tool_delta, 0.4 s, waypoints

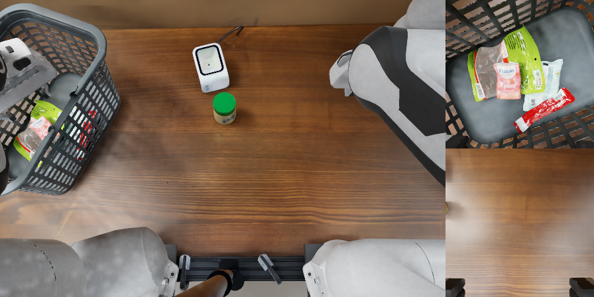R 283 563 310, -2 100 0, 100 2 -1, 78. L -471 670 341, 5 99 -10, 75 3 66, 78. Camera 902, -2 95 32, 100 2 0

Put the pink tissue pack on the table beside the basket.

L530474566497504495500
